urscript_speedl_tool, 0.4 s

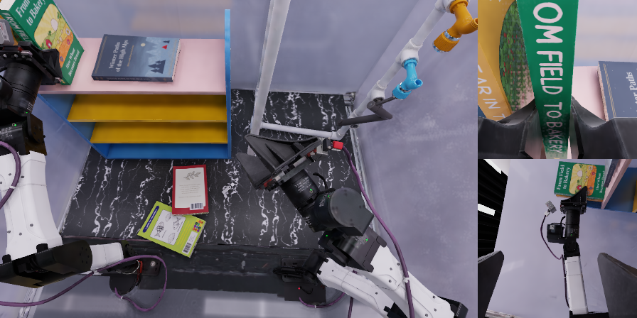R 29 407 220, -58 -20 79, -14 98 15, 96. L -436 412 474, -2 -10 99, 100 1 2, 23. Camera 903, 2 90 44, 100 -2 0

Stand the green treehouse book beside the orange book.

speedl(in_tool([0.000, 0.000, 0.000, 0.00, 0.00, 0.00]), a=5) # right
rq_move(9) # right
speedl(in_tool([0.001, 0.000, -0.001, 0.00, 0.00, 0.00]), a=5) # left
rq_move(255) # left
